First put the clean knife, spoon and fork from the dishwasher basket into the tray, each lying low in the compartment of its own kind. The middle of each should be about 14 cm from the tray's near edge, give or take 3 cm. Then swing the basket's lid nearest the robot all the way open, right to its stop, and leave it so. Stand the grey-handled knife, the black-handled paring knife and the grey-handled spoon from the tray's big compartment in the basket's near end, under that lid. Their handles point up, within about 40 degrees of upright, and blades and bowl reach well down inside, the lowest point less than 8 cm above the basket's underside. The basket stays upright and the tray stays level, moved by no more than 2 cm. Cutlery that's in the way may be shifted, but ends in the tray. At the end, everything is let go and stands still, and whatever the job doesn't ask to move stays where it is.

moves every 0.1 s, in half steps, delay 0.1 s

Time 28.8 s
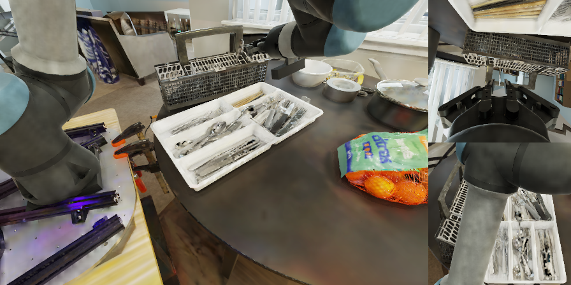C544 R527538402460530586412513454025

hold
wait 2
R490510528
R463528577
R449534594501498502500
R465520560
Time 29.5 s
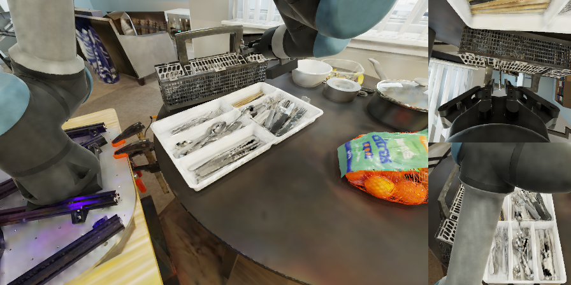C544 R523541410459530586412513454025

R489504518
hold
hold
hold
R499500498500500500475
R500500500500500500475
